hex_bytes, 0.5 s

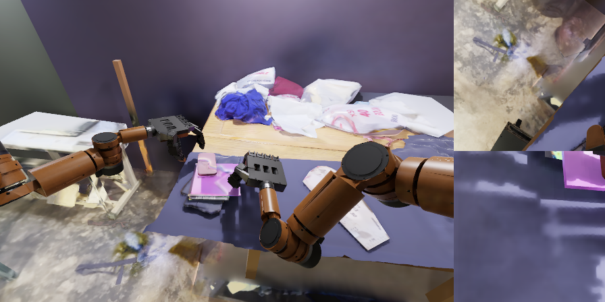R 57 551 549, -42 90 14, -61 -16 -77, 61, tips -97 -73 150, -111 -133 151, -89 -154 147, -37 -90 43, -19 -109 35. L -177 518 683, 9 99 -14, 27 11 96, 101, tips -95 63 158, -138 166 149, -117 189 142, -37 90 43, -18 109 35. Base. Camera 601, 0 60 80, 100 0 0

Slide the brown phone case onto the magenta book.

80080080080080080098E8008008008008008008008008008008008008008008007B684C93B7FD80680355C800800800800800800800800800800800800800800800800800800
